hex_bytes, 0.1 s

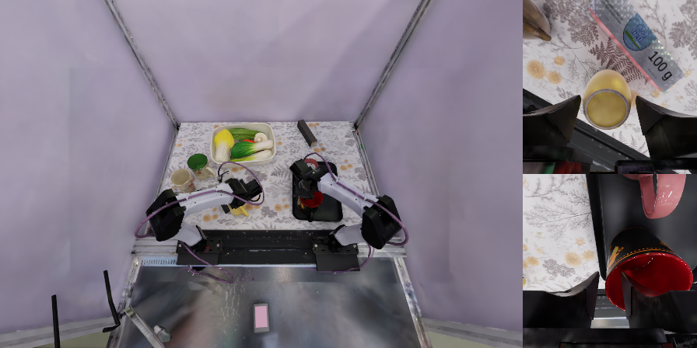R 172 873 389, 0 95 31, 99 4 -13, 37. L -135 888 372, -31 83 47, 84 0 55, 86. Camera 972, -1 86 51, 100 1 0

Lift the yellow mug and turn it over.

8008008007F97FA7FE953800800800800800800002
